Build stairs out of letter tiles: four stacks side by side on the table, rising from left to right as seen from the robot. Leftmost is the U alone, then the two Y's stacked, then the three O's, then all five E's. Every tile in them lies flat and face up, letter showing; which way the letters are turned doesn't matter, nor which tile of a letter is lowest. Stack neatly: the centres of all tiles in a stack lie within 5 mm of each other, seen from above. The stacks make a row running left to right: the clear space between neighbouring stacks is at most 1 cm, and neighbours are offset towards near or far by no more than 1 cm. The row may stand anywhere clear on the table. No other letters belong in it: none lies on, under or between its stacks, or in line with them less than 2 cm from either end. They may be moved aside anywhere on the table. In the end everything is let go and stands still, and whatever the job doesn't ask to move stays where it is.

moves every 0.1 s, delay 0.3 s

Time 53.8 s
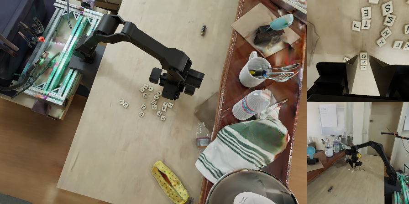C575 R517734329500600501407500538028

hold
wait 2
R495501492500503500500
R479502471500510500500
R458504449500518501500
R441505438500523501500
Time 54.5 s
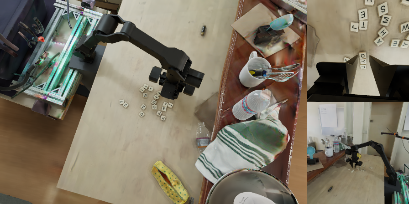C575 R517734329500600501407500537028

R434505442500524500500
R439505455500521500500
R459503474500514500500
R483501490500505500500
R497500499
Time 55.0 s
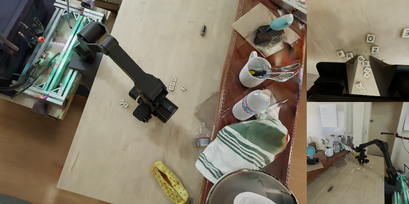C575 R489736303500600501427499568028

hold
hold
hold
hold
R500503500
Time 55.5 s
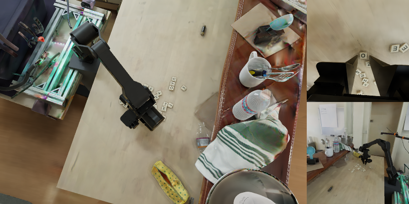C575 R485737300500600501430499571028

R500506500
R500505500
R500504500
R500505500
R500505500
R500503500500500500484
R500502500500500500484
